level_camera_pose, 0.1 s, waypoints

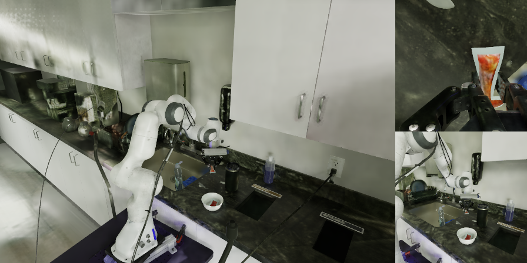R 96 855 1418, 0 100 -3, -100 0 -3, 26. Camera 1048, 0 38 92, 100 0 0
R524714604500600497400500497026

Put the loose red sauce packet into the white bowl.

R521705590501600496400501507000
